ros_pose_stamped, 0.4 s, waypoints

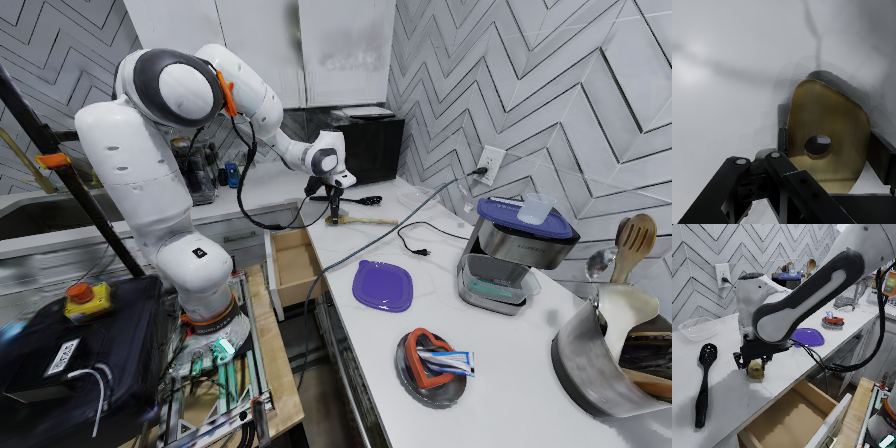R 478 197 21, 1 -2 -100, 48 87 -1, 59. Camera 157 -478 515, 35 74 -57, 90 -44 -2
pose: {position: {x: 0.4782, y: 0.1969, z: 0.0210}, orientation: {x: 0.250, y: 0.968, z: -0.006, w: 0.007}}
gripper: {position: 0.0588}

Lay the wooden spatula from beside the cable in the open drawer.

pose: {position: {x: 0.3610, y: 0.2553, z: 0.0685}, orientation: {x: 0.494, y: 0.869, z: 0.016, w: -0.015}}
gripper: {position: 0.0188}
